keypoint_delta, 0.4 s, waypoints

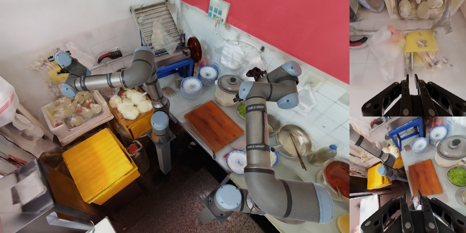R 348 751 642, -43 88 21, 86 34 38, 36. L -769 729 1006, -58 43 69, -78 -4 -62, 20. Camera 1207, 0 82 57, 100 0 0

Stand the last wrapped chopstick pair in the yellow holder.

R500500500504501502496498499 L576439435500500500500500500
